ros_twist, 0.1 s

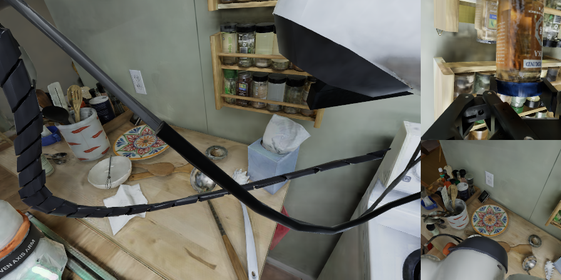R 498 -479 473, 88 47 -4, -47 87 -10, 52. Camera 32 -528 525, 68 43 -59, 48 -87 -8

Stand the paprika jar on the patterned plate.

twist: {linear: {x: -0.013, y: 0.128, z: -0.064}, angular: {x: -0.06, y: 0.40, z: 0.21}}
gripper: {position: 0.012}
